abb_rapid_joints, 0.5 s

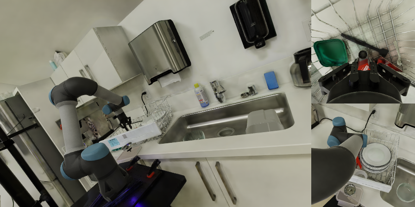R joints -146 -63 98 -125 -92 -57, 447 446 233, 3 -2 -100, 100 1 3, 30. Camera -191 -807 572, 63 76 -18, 63 -63 -45
MoveAbsJ [-146.5,-63.2,97.6,-125.0,-92.0,-57.0], vmax, fine, tool0;
g_MoveTo 30.2;

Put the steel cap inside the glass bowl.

MoveAbsJ [-146.9,-62.7,97.1,-124.5,-89.9,-59.5], vmax, fine, tool0;
